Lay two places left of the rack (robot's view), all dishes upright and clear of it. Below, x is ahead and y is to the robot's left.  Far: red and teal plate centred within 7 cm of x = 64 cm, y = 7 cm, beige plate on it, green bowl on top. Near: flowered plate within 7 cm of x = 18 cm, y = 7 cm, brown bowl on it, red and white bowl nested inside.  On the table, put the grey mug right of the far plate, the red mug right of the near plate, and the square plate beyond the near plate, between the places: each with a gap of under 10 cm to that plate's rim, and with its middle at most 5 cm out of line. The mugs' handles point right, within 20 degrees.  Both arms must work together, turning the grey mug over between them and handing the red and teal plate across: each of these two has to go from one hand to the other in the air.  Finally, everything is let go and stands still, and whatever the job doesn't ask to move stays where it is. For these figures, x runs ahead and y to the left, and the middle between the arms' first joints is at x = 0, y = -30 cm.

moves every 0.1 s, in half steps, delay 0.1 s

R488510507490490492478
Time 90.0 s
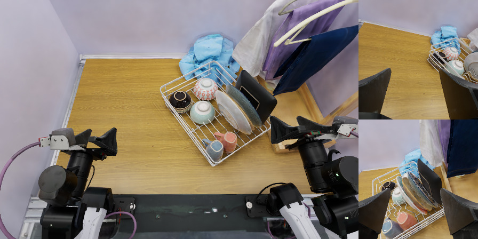C560 R571631330489490599596523513087 L436646329512496599594470487086

R479518515481478484478
R473528521475468478463
R460530520473454475478
R444530511473440475464
R437524504476434472479
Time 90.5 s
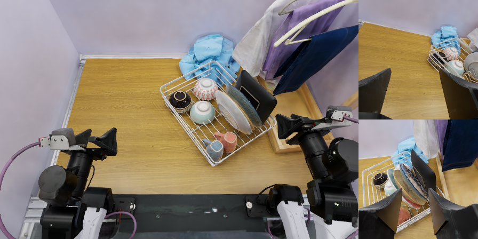C560 R572637335485506599598518513042 L436646329512496599594470487086

R444520504478436471481
R454522502478440471495
R462528503478444471500
R467532504478448471500
R469538503478450471500
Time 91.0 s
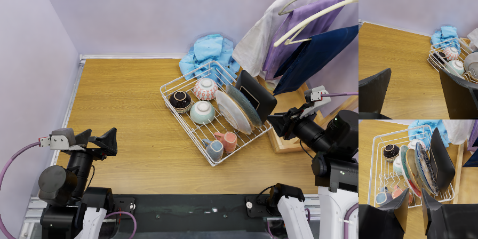C560 R565644338457529586590510541021 L436646329512496599594470487086

R469542503478450471500
R471544502480452475500
R474538500484458477500
R477532498487464482500
R480514494494472487500
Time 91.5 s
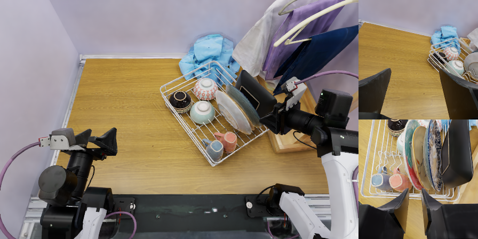C560 R562654341445551566580509560021 L436646329512496599594470487086

R485508495497476488500
R488502496500480488500
R487504498498480489500
R490508499495482489500
R493508500495482489500
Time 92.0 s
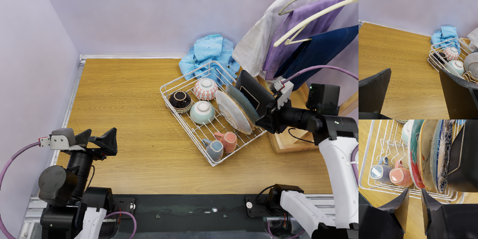C560 R559659341441558556572508569021 L436646329512496599594470487086

R493506500495482489500
R494502499499486491500
R495498496501490494500
R497494495502494496500
R497490495503494498500
